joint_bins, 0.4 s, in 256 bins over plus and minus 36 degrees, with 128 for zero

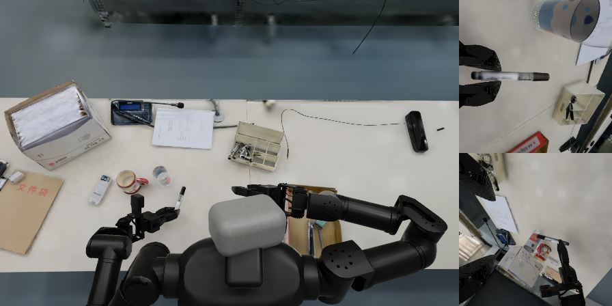R joints -65 -75 90 -145 56 -6 26, 309 -10 254, 34 75 -57, -27 66 70, 92. L joints 45 30 25 -129 40 48 -36, 254 249 68, 47 -63 -62, -40 -78 49, 17. Camera 8 41 1311, 38 -1 -92, 1 -100 2

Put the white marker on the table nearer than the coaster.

128 128 128 128 128 128 128 255 165 153 170 141 83 122 140 0
